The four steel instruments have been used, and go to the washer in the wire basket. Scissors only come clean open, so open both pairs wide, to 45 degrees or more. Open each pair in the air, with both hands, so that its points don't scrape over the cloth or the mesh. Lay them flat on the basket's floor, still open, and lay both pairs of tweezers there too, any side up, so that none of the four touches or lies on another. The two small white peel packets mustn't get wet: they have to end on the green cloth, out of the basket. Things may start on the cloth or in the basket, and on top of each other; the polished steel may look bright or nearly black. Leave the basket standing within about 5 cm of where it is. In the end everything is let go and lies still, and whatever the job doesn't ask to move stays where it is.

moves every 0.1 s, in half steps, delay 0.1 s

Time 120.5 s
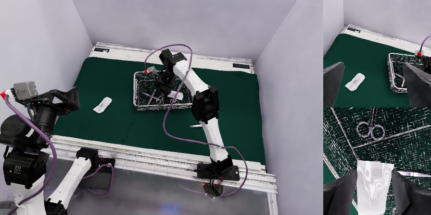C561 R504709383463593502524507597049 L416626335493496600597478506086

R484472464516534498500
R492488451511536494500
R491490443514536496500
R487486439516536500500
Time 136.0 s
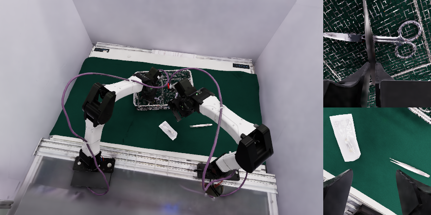C561 R523701345477591534581498559062 L481725386508593537593506464008

L506364515509500493492
L504386512509500493492
L501412506509500495492
L501430504509500495492
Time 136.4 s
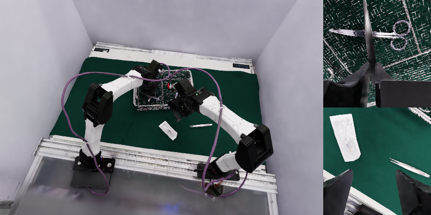C561 R523701345477591534581498559062 L482717387508593536593507464008

L503432508511500492492
L508430515513500490492
L511430517514500488492
L511432517514500488492
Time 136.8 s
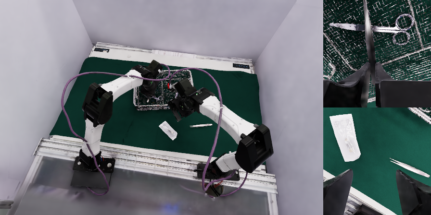C561 R523701345477591534581498559062 L481716386506594535593507463008

L508446513513500490492
L505468509507500495492
L503496504
L500514498
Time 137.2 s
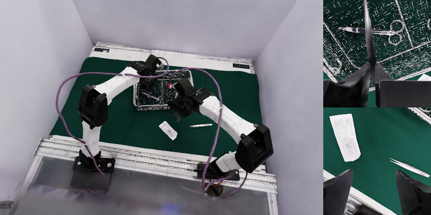C561 R523701345477591534581498559062 L482706388512590542593505464008

L497520496
L498518498
L498518498
L498518498
L500518498
L500516498
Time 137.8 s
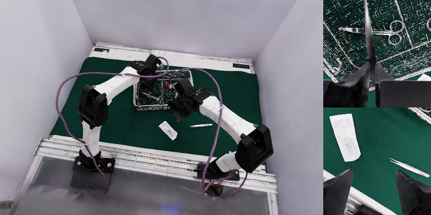C561 R523701345477591534581498559062 L482707388511590542593505464008

L498514498
L500506498
hold
hold
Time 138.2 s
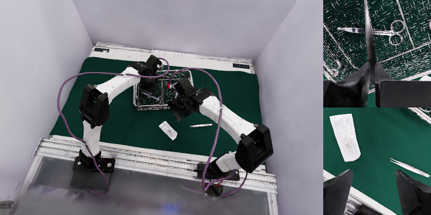C561 R523701345477591534581498559062 L482708388510591540593505464008

hold
L499502508498508500492
L500504516498516500492
L502508528496526503492
L506506538496534501492
L511502545496544499492
L511502547496550499492
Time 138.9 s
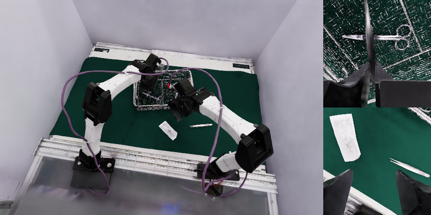C561 R523701345477591534581498559062 L481711393511592538590507456008

L510506549495556497492
L507512547495560497492
L505514544495562495492
L504516542497564494492
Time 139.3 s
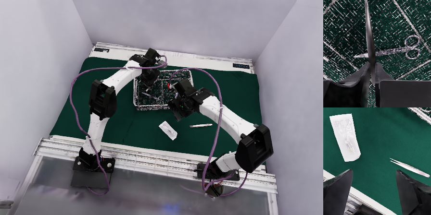C561 R523701345477591534581498559062 L480714403519593532576507435008

L506514538499562492492
L507512533500558490492
L506518525500552490492
L507522521500546490492
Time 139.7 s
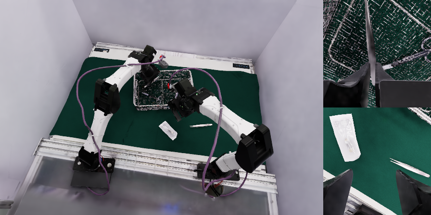C561 R523701345477591534581498559062 L478719411527592527558506419008

L510528511500536490492
L515526506500526490492
L518520501500518490492
L520520501500512490492
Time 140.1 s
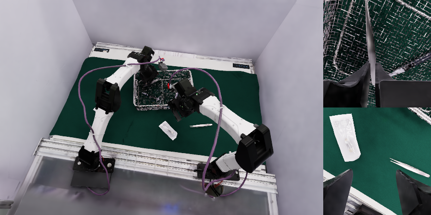C561 R523701345477591534581498559062 L477723412530593523548506412008

L518520501500510490492
L518520501500508490492
L518518501500506490492
L518516501500506490492
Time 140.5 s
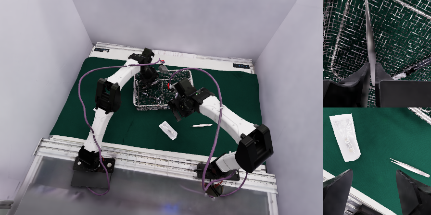C561 R523701345477591534581498559062 L477727412531593522546505412008

L518510501500506490492
L518508501500506490492
L516506502500506490492
L516506500500506490492
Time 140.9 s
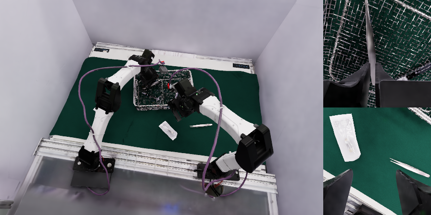C561 R523701345477591534581498559062 L477728413531592522546506412008

L516504500498506490492
L516500500500504490492
L516496500501504492492
L516498500501504492492
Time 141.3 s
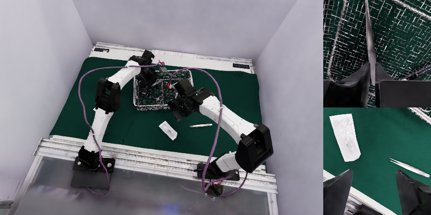C561 R523701345477591534581498559062 L477729412532592522546505411008

L516496500501504492492
L516496500501504492492
L516498500501504492492
L514498500501504494492
L514498500501504494492
L512498502
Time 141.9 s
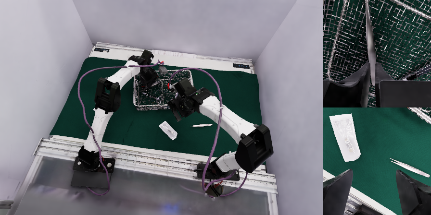C561 R523701345477591534581498559062 L478729413534592521546504411008

L508498501
hold
L495498497
L493500495
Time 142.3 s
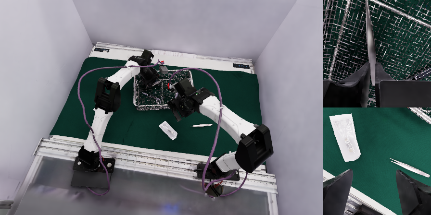C561 R523701345477591534581498559062 L480729414537590522545503411008

L493500495
L493500495
L493498495
L493498497
L493498497
L493498497
L496498501
L497498505
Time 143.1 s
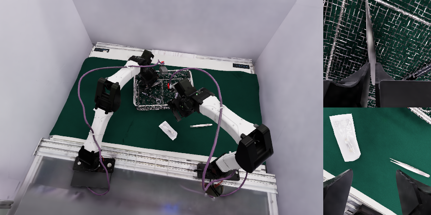C561 R523701345477591534581498559062 L479729412536591521545503411008

L499498506
L501498506
L501498506
L501500506
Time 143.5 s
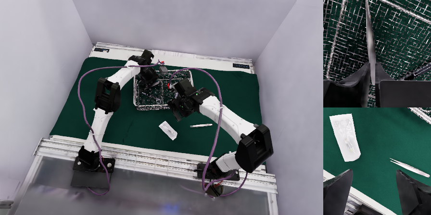C561 R523701345477591534581498559062 L479729412535591521545503411008

L503500504
L503500504502500500514
L503500504502500500514
L503500504502500500513
L503502504
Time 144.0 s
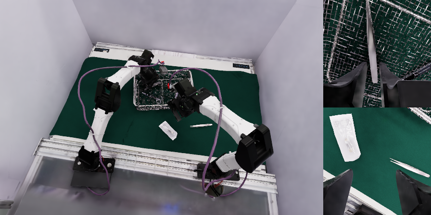C561 R523701345477591534581498559062 L479729412535591521545503411021

L503500504
hold
hold
R495500519498504500500 L500492500
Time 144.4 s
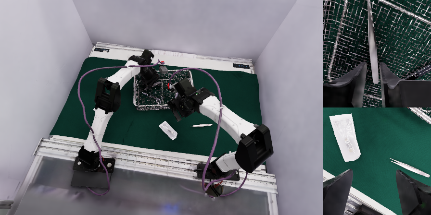C561 R523701345477591534581498559062 L479729413535591522545504411021

R492500540496510501500 L500482500
R488502567494518499500 L500466500
R485496589496524501500 L497456494
R486496595498528500490 L488452486494498503500
R494502594496528501490 L478456477490498503500
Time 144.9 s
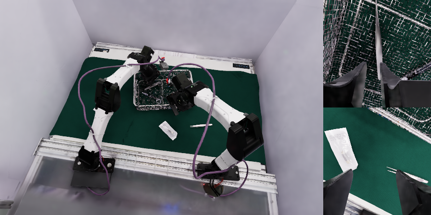C561 R520704356481593532585499552060 L480721416537589526545507411021

R498504577496526499493 L473466472488498504500
R504510576495526497476 L457458470488494504500
R506514576495528497477 L446446468490492503500
R507514572495526497484 L441436471494492501500
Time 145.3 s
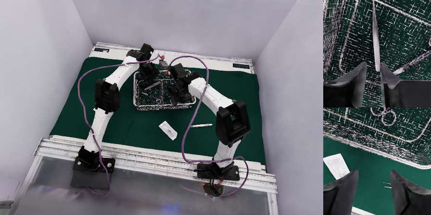C561 R519708369485594532591500542030 L478719413535591522545504411021

R512520565495524497487 L429420470498490500500
R514520554497522496488 L431416470500490500500
R513516547497518496491 L437422469500490498500
R509506533500514498500 L454446475498494500500
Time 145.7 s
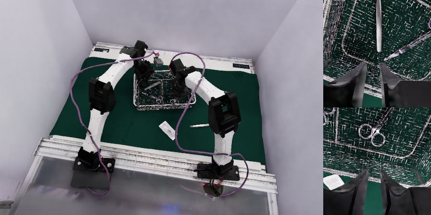C561 R519713378490595530594500533018 L471710411535590525549505413021

R508504527500512498500 L459460472496494501505
R507506519500510500500 L461468472494496501505
R507508521502510500500 L461468468494494501500
R507510521502508500500 L459460472498494500500
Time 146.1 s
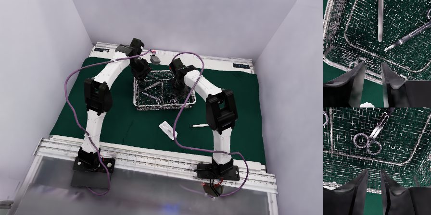C561 R520716380491595529596500530018 L468708409534591524551504414025

R506506523504508499500 L464458475
R503506520504506499500 L466460477
R503508518504506499500 L468464479
R503508518504506499500 L466470477498496500500
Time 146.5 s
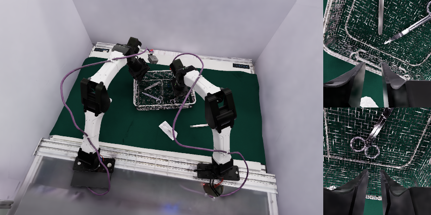C561 R520718381492595529596500528018 L465704408534591525552505415025

R504508516504506499500 L468470477
R506508513 L470472478
R506504511 L475474480
R507504509 L477476481
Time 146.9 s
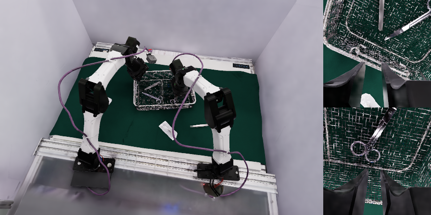C561 R519719382492595530596500528018 L464703407533591526553505415025

R507504507 L479480481
R509504505 L479478483
R507502505 L479478483
R505502503 L481480485
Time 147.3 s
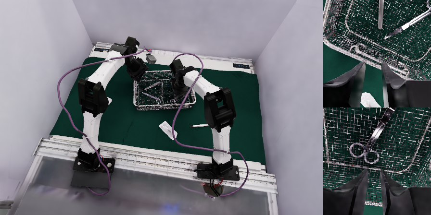C561 R520719383493595530596499527018 L463703406533591525553504415025

L488486490
L497496492
L502504498
L504508497
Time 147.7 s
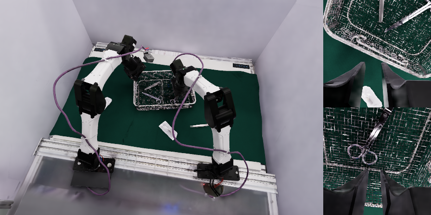C561 R520719383493595530597499526018 L461700405533591526554505416025

L504508499
L504508501
L504508501
L504508501
L504508501
L504508501
L504508501
R500512502 L504506501
R503526504500496500500 L502506502
R502538502 L504506501
R504544499 L502506502
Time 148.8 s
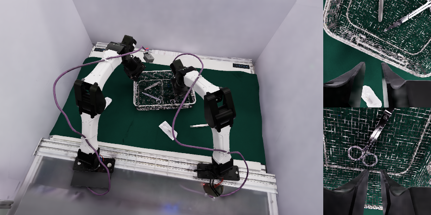C561 R520722383493595531597499526018 L461700405533591526553505416025

R502538502 L502506502
R501528504
R501522506
R501520504 L502498502
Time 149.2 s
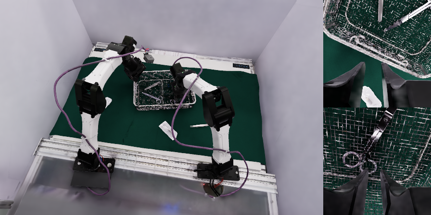C561 R520726383493595530597499526018 L461701405533591525553504416025

R502518502
R502518500
R502520500
R502516500
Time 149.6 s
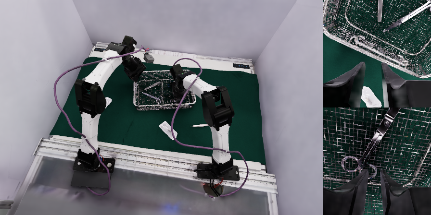C561 R520729384493595531597499526018 L461701405533591525553504416025

R502512500
R504508497
R504506497
R504506497
R504506497
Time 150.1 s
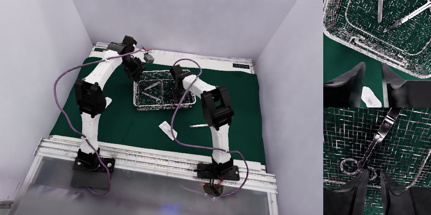C561 R520729384493595531596499526018 L461701405533591525553504416025

R504506497
R504506497
R504506497
R504506497
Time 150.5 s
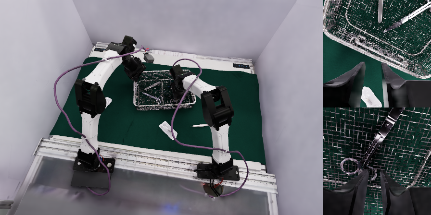C561 R520729384492595531596499527018 L461701405533591525553504416025

R504506497
R504506497
R504506497
R504506497498502500483
R504506497498502500483
R500506498498502502491
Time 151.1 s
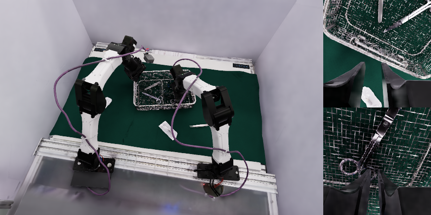C561 R521729384493595531596498527008 L461701405533591525553504416025

R493506493498500502495
R493506493498500502495
R495506493498500502495
R493492495
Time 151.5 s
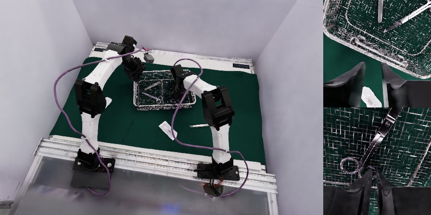C561 R521729384493595532596498527006 L461701405533591525553504416025

R493478495
R493460495
R495442495
R493418495
R492396501
R492378501
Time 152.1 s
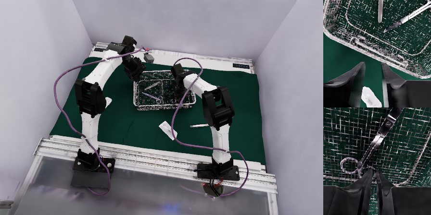C561 R522725384494595530596498527006 L461701405533591525553504416025

R493372497
R497394492
R498418488
R500440486
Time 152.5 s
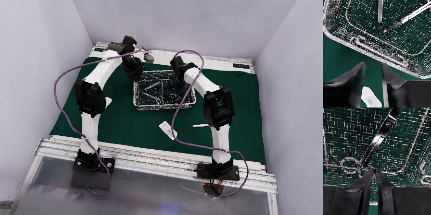C561 R521716385494595530596498527006 L461701405533591525553504416025

R498446488
R495446495
R493446497505500505495
R492448501507500505495
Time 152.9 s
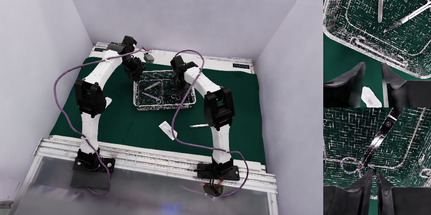C561 R522714384495596528596497527006 L461701405533591525553504416025

R492460501507500503495
R496482499
R497502496
R497512496
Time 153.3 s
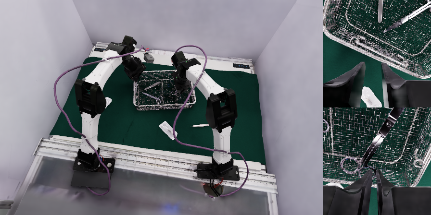C561 R521708384493595532596498527006 L461701405533591525553504416025

R496512499
R496512499
R496512501
R498512500
R498510500
R498510500
R498510500
R498510500
R498510500
R498506500
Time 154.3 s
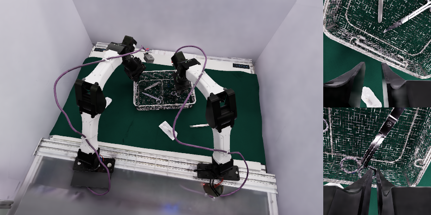C561 R521709384493595531596498527006 L461701405533591525553504416025

hold
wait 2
L511506508506504499500
L521512517512510496500
L534520527519518495500
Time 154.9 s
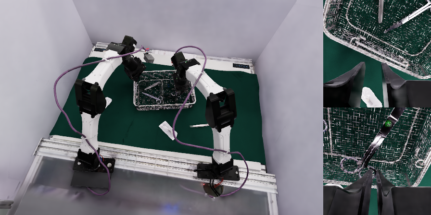C561 R521709384493595530596498527006 L461701407534590527553506415025

L543528530525522494500
L558524534533528493500
L567518540541532490500
L571500544550536486500
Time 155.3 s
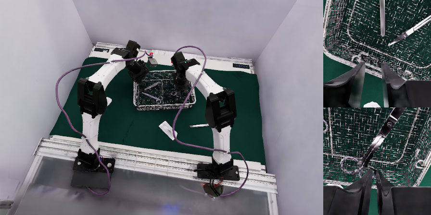C561 R521709384493595531596498527006 L466709409537588529544511411025

L572486548556536485500
L574474545560536483500
L576466545560536483500
L576464537560536485500
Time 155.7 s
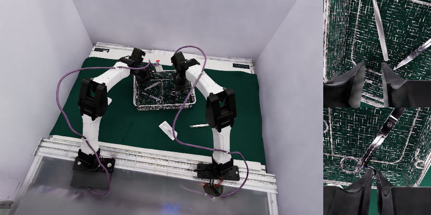C561 R521709384493595531596498527006 L476715413547579539527529408025

L574462531562536484500
L570460522562536484500
L569452516562536484500
L567442512564534484500
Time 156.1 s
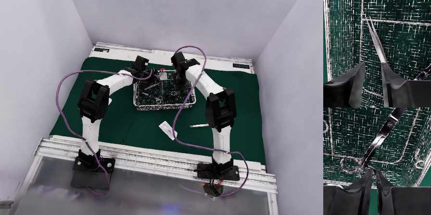C561 R521709384493595531596498527006 L484718414556569545515545412025

L566436506566532484500
L562432497566532484500
L561428491566530482500
L554422484566530482505
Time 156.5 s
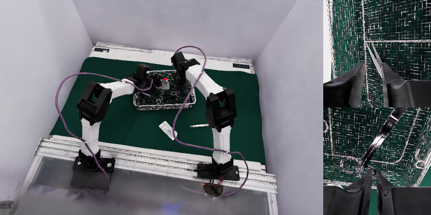C561 R521709384493595531596498527006 L492718411568554549502566425025

L551418476568528481505
L545412467568528481505
L543408461570526481500
R498482502500502502496 L535404454570526481500
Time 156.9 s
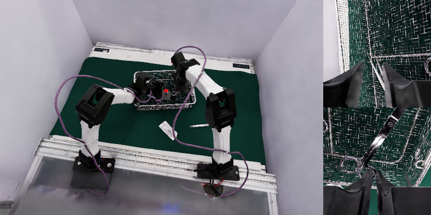C561 R521709384493595531596498527006 L498716405577539550495582443030

R495466505500504500496 L529400449570524479500
R493444505500508500496 L521396442570522479500
R491426507500510500496 L516392435570522479500
R494430499498510500496 L512392433566518480500
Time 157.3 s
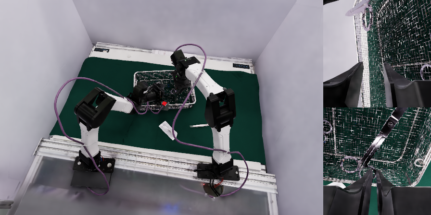C561 R519703386492594533597499525006 L501711396585523548493594467030

R502440490495510497496 L506394432563516478500
R507458483491510495496 L501402439556514479500
R509466482491508495496 L495410444550510480500
R510480484493506495496 L508422472538506484500
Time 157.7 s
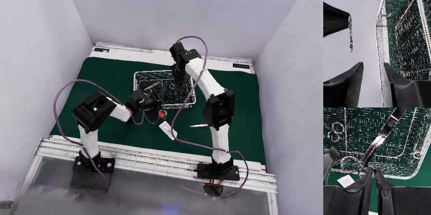C561 R518695386492594533598501522006 L502704387590508544496599489030

R510488488495504495496 L523434492528504486500
R509492491497504494496 L523446503519500489500
R507492495 L526458512513500490500
R506490499 L527474516507498493500
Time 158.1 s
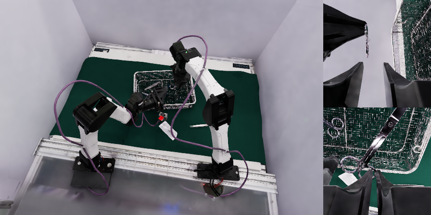C561 R518695385493595531598501521006 L505697385591500541500600499030

R508490501 L523484519505496495500
R508492501 L523494517
R506496501 L517500516
R504500499 L515502518500494498500
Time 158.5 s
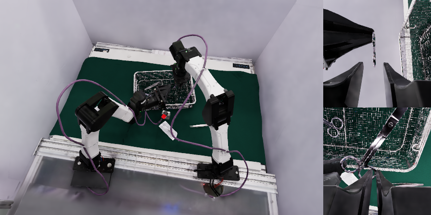C561 R519694385495595531598499520006 L509695387592497540502600502030

L511502517498494498500
L511504517498494500500
L513506516496494501500
L510506515496494501500
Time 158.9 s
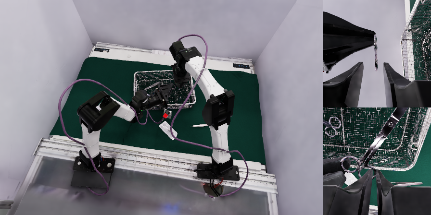C561 R519694385495595531598498519006 L511694388592497539502600503030

L506508513496492501500
L500510510496492501500
L498508510498492500500
L498508510498492500500
